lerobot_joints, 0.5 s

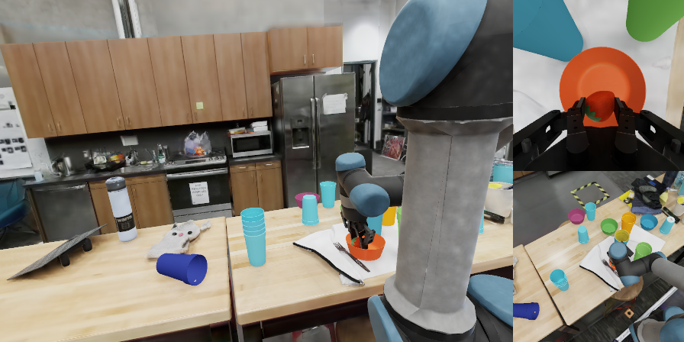R joints -197 -94 138 -145 -99 71, 408 -27 51, 14 -21 -97, -99 -3 -14, 39. Camera -211 438 495, 94 -23 -24, -26 -96 -10
{"j1.pos": -197.3, "j2.pos": -94.0, "j3.pos": 138.1, "j4.pos": -145.5, "j5.pos": -99.0, "j6.pos": 70.8, "grip.pos": 46}

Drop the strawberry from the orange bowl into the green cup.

{"j1.pos": -197.4, "j2.pos": -97.8, "j3.pos": 135.6, "j4.pos": -139.3, "j5.pos": -98.7, "j6.pos": 70.7, "grip.pos": 0}
